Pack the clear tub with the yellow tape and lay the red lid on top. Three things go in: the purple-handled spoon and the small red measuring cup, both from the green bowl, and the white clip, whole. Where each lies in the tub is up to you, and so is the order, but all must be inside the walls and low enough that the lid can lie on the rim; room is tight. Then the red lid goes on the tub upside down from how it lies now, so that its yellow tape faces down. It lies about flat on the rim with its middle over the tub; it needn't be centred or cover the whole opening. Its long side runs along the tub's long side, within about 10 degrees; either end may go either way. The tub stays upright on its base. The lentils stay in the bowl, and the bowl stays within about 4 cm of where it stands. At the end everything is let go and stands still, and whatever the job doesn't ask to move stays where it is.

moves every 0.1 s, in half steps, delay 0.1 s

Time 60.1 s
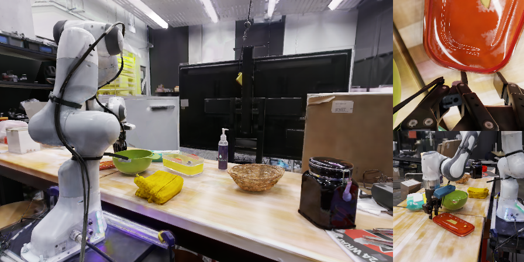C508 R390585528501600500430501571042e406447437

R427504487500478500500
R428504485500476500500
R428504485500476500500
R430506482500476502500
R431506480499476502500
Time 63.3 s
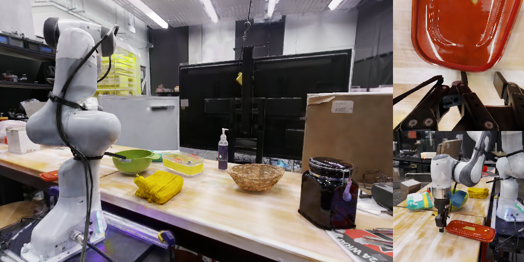C508 R360585520501600500410501544042e400447435

R492418483504484484500
R489420462508474473500
R484440442512466466500
R481460431513466462500
R483476424515466459500
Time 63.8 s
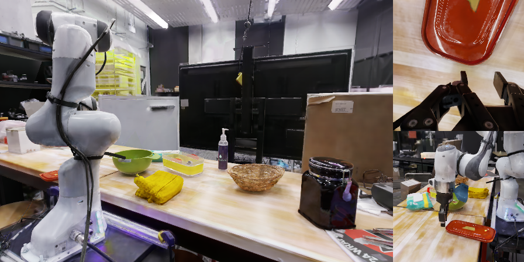C508 R356575517514599505405512528042e398445429

R488482425515466459500
R491482428517466459500
R491480430517466461500
R490478433519466460500
R488478433519466460500
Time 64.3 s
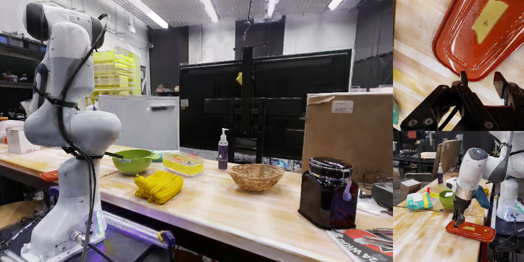C508 R351574505535592519406534505042e395443423

R485478432519468460500
R483478432519468460500
R481480433521468460500
R479482433521466460500
R475488430521466460500
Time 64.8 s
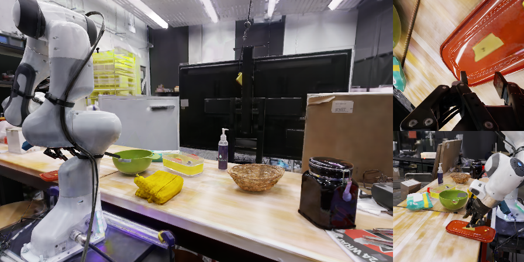C508 R346570492551578537419558489042e391443419

R470494429519468458500
R465500426519470458500
R459504426519472458500
R449506426519472458500
R445508425519474458500
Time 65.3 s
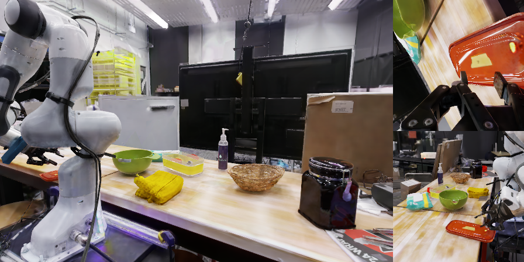C508 R340569477560558556442579480042e383446420

R455510449513482470500
R455516451515482470500
R457520453517482467500
R464518463514486474500
R466534463512486474506
